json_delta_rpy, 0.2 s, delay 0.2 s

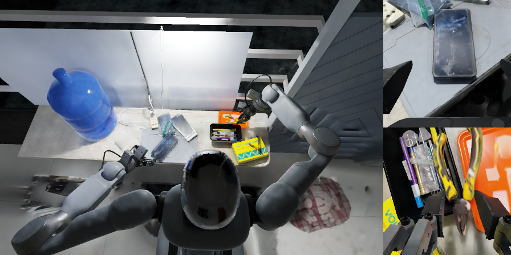R 560 -209 109, -3 41 -91, 94 -31 -17, 35. L 334 290 119, 60 -39 -70, -56 -83 -2, 97. Camera -93 31 1272, 46 3 -89, 4 -100 -1

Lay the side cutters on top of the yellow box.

{"right": {"position": {"x": -0.1, "y": 0.3, "z": 0.2}, "grip": 0.00}, "left": {"grip": 1.00}}
